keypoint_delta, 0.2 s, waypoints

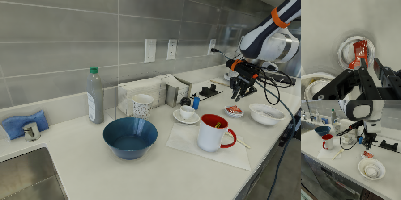R 449 304 728, -7 99 13, -42 -15 89, 21. Camera 393, 3 43 90, 100 -8 0

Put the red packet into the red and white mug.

R507528498509504492479494519
